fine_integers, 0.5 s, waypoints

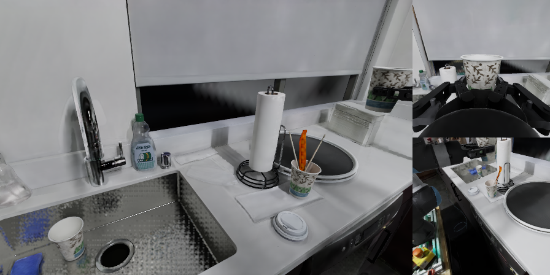R 461 -90 368, 100 0 -9, 0 -100 0, 70. Camera 141 580 459, 84 -36 -41, -38 -92 4
46052,-8998,36822,-23160,-44,-21211,7001

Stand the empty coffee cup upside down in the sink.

50483,4320,31822,-21705,-3907,-18975,7000
